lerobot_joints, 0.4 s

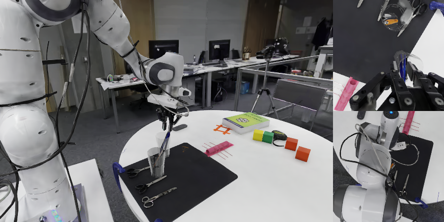R joints 11 7 1 -130 5 130 -25, 488 115 181, -12 3 -99, -54 83 10, 24. Camera 132 -586 579, 42 83 -37, 89 -46 -3
{"j1.pos": 10.9, "j2.pos": 6.8, "j3.pos": 1.0, "j4.pos": -129.8, "j5.pos": 4.9, "j6.pos": 130.4, "j7.pos": -25.1, "grip.pos": 27}

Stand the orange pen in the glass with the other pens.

{"j1.pos": 5.6, "j2.pos": 4.2, "j3.pos": -1.7, "j4.pos": -131.0, "j5.pos": 10.0, "j6.pos": 122.3, "j7.pos": -45.9, "grip.pos": 28}
